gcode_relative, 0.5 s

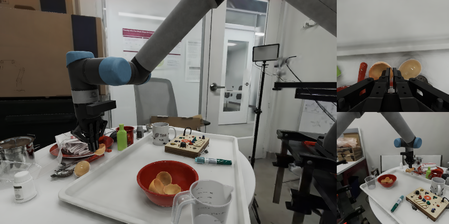R 719 107 90, 1 -9 -100, 4 100 -9, 5. Camera 275 488 307, 39 -90 -18, -92 -40 1

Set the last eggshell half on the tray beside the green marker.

G91 G1 X-12.8 Y0.6 Z4.4 A-0.2 B0.3 C2.1 S0.0
